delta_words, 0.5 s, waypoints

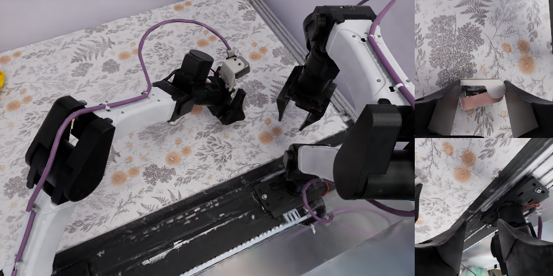R 201 560 352, 0 100 2, 87 1 -50, 49. L 79 645 444, 81 51 30, 44 -17 -88, 65. Camera 690, 0 88 47, 100 0 0

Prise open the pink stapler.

R right 0 tipaway 0 open 1 L left 30 up 8 near 23 tipnear 18 ccw 20 tipleft 3 close 10
